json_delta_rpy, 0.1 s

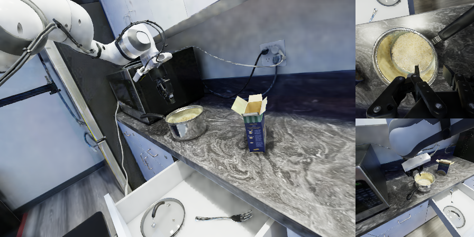R 645 291 153, -3 -23 -97, 15 96 -23, 48. Camera 270 -377 356, 46 81 -36, 77 -57 -30

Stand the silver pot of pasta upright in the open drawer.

{"arm": {"position": {"x": -0.4, "y": -0.2, "z": 0.3}}}
